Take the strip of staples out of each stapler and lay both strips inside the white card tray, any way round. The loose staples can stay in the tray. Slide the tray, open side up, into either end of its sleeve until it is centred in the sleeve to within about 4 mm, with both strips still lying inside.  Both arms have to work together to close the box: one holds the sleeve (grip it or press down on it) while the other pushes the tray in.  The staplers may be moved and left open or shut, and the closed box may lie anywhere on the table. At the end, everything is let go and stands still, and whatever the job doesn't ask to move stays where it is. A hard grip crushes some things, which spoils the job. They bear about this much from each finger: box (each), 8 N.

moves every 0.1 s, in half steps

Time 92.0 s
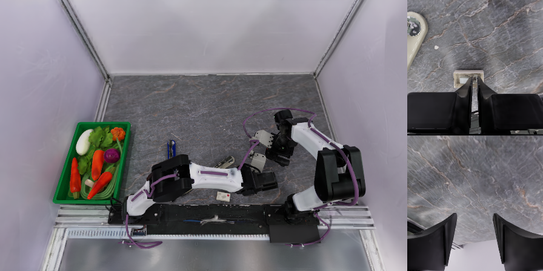C561 R579728347496600504534498594062 L540733322520583552594500465005

L490500502
L490502502
L490500502
L490500502
L492500501
L491500499
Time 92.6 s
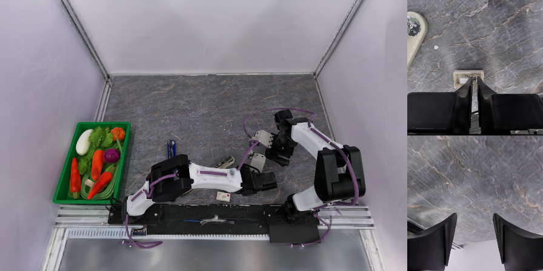C561 R579728347496600504534498594062 L540733322520583553594499465005

L493500499
L493500499
L493500499
L494500500
L494500500
L493500499
L495500498
hold
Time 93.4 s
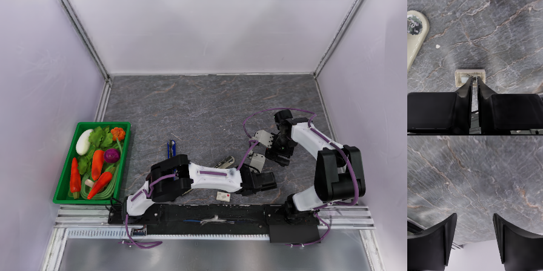C561 R579728347496600504534498594062 L539733322519583552594500465005

hold
hold
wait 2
L504500500500500500514
L507500501500500500506
